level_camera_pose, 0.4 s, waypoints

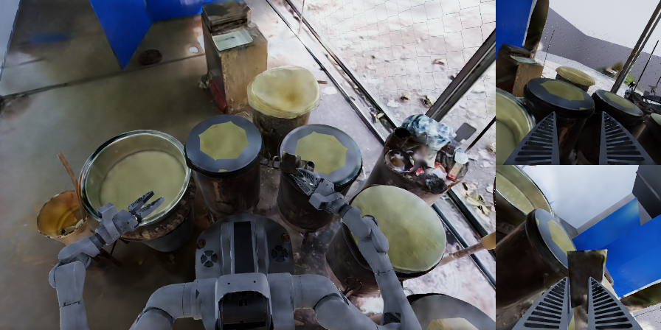R 194 999 633, -58 19 79, 34 -83 45, 28. L -392 990 522, 63 17 76, 76 -38 -54, 68. Camera 1504, -2 83 56, 100 2 0
R549750408442519579534417545028 L402748380563517576576462446068

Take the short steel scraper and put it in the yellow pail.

R512751396418518554512413547004 L440743378581514556557459428068
